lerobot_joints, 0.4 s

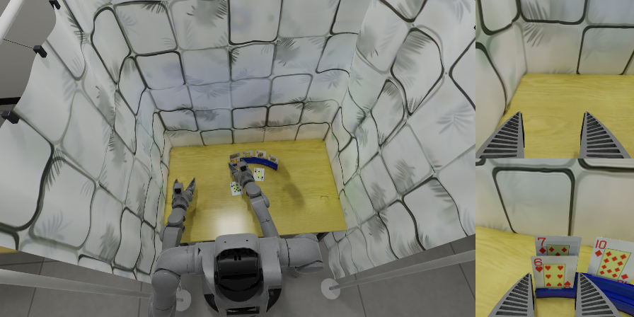R joints -77 5 -17 -107 -9 -41 3, 613 -12 48, 83 26 -50, 30 -95 0, 67. L joints 104 16 -6 -140 -24 45 12, 493 273 101, 86 0 -50, 1 -100 1, 89. Camera -147 -12 1447, 49 -1 -87, -6 -100 -3
{"right_j1.pos": -77.4, "right_j2.pos": 5.2, "right_j3.pos": -16.9, "right_j4.pos": -106.7, "right_j5.pos": -8.8, "right_j6.pos": -40.8, "right_j7.pos": 2.6, "right_grip.pos": 56, "left_j1.pos": 104.0, "left_j2.pos": 15.9, "left_j3.pos": -6.2, "left_j4.pos": -139.9, "left_j5.pos": -23.6, "left_j6.pos": 45.2, "left_j7.pos": 11.8, "left_grip.pos": 74}

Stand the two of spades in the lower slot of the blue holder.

{"right_j1.pos": -77.8, "right_j2.pos": 4.5, "right_j3.pos": -17.2, "right_j4.pos": -107.2, "right_j5.pos": -9.0, "right_j6.pos": -40.5, "right_j7.pos": 2.9, "right_grip.pos": 53, "left_j1.pos": 104.0, "left_j2.pos": 15.9, "left_j3.pos": -6.2, "left_j4.pos": -139.9, "left_j5.pos": -23.6, "left_j6.pos": 45.2, "left_j7.pos": 11.8, "left_grip.pos": 75}
